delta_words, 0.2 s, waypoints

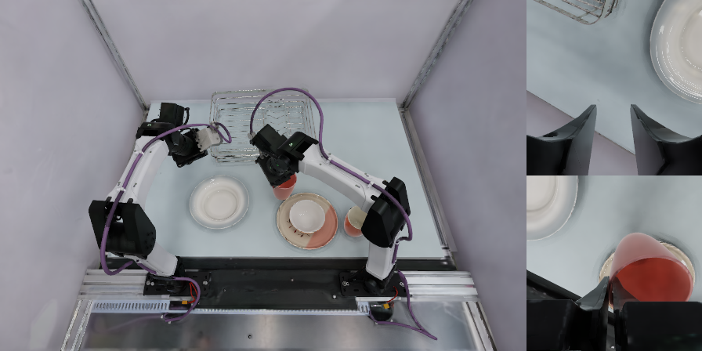R 15 784 445, -24 92 32, 84 4 54, 4. L -262 769 543, 20 89 42, 37 33 -87, 37. Camera 955, -2 86 52, 100 2 0

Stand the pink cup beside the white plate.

R left 22 down 5 away 10 tipaway 3 cw 3 tipright 1 close 4 L left 15 down 9 away 15 tipnear 2 cw 3 tipright 1 open 1
